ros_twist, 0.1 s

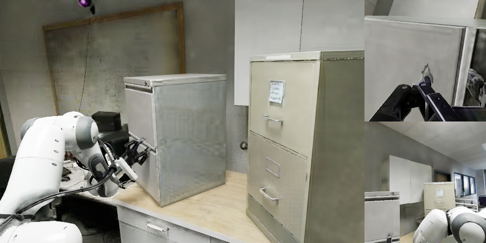R 712 261 352, 79 -34 50, 45 -22 -86, 50. Camera -179 -560 753, 81 54 -24, 55 -84 -4

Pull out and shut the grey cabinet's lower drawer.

twist: {linear: {x: -0.058, y: 0.028, z: 0.102}, angular: {x: 0.00, y: 0.00, z: 0.00}}
gripper: {position: 0.052}
